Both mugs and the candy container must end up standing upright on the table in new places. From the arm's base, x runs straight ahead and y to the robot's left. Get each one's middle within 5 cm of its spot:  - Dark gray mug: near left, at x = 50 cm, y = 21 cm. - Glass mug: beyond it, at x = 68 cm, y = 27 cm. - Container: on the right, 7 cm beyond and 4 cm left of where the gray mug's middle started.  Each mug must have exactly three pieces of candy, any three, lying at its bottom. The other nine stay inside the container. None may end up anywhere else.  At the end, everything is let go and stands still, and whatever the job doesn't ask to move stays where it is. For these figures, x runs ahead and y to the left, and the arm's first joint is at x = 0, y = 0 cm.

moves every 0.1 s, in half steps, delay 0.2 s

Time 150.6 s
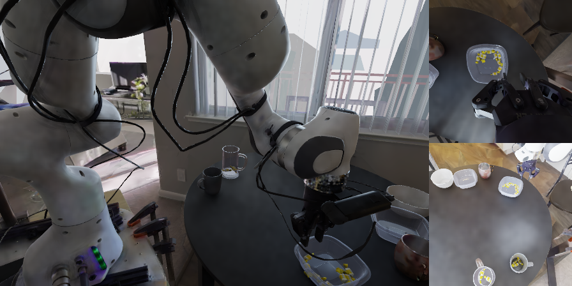C523 R564615362500600500405501468042e474478332

R492496501
R493496498
R495496498
R499496498
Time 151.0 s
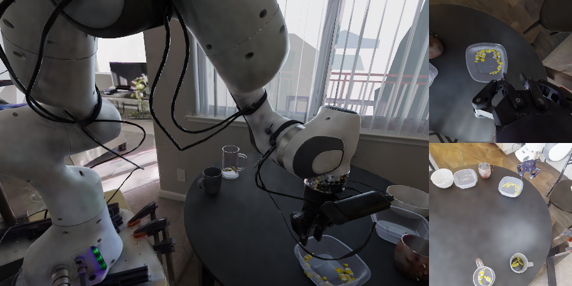C523 R563615362500600501405500467042e474478332

hold
hold
hold
hold
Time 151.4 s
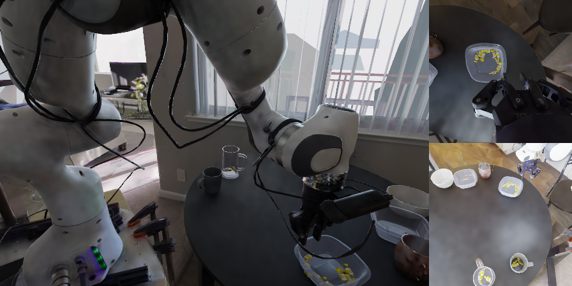C523 R563614362500600500405500467042e473477333

hold
hold
hold
hold
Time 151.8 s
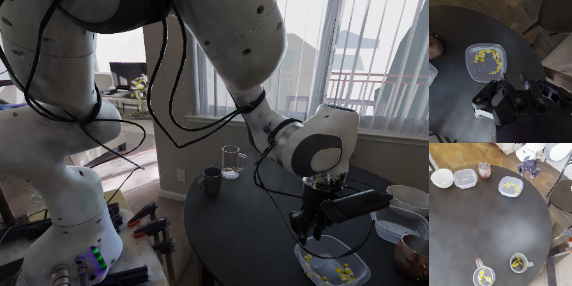C523 R563614362500600500405500467042e473477333

hold
hold
hold
hold
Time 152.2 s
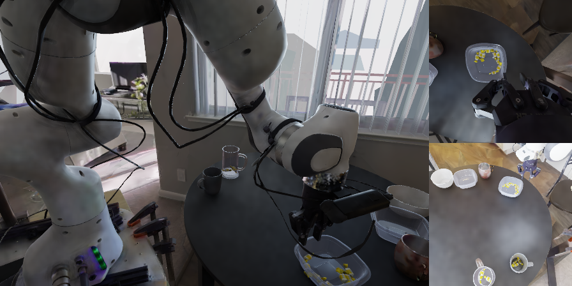C523 R563614362500600500405500467042e473477333

hold
hold
hold
hold
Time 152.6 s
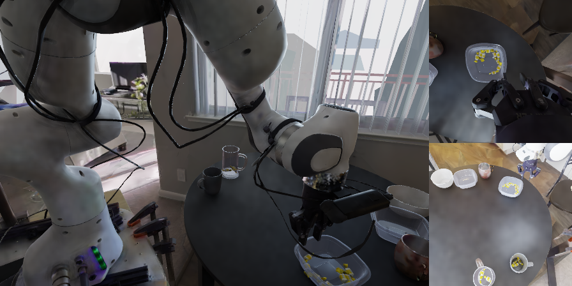C523 R563614362500600500405500467042e473477333

done
